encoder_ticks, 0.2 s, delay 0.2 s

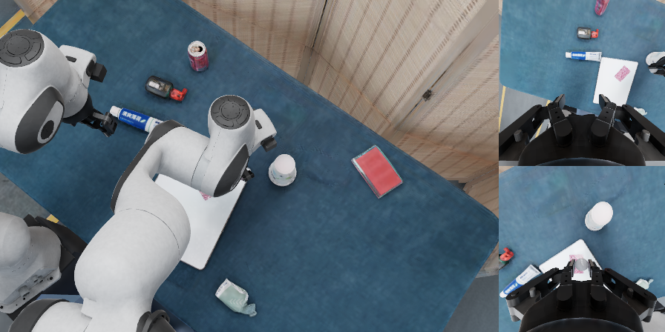R joints 70 15 -44 -127 15 136 -11, 486 -6 145, -1 0 -100, -31 -95 1, 27. L joints 37 -51 -33 -154 -26 106 -46, 321 244 300, 0 0 -100, 40 -92 0, 70. Camera 277 -237 1266, 20 17 -96, 66 -75 0
2847,2224,1546,605,2223,3600,1921,27,2470,1473,1676,297,1753,3259,1526,70

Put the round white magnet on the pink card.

2868,2260,1593,549,2280,3689,1932,16,2470,1473,1676,297,1753,3259,1526,70
